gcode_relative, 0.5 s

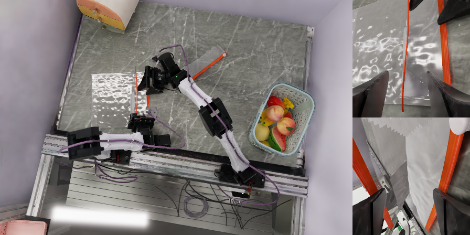R 314 199 38, -17 83 -54, 11 -53 -84, 65. L 186 195 81, 86 34 -38, 19 -91 -37, 53. Camera -52 -11 1371, 19 3 -98, 17 -99 0

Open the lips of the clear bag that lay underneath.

T1 G91 G1 X0.0 Y0.0 Z0.0 A0.0 B0.0 C0.0 S66.5
T2 G91 G1 X-1.3 Y4.4 Z-13.8 A1.0 B0.2 C-0.1 S53.8
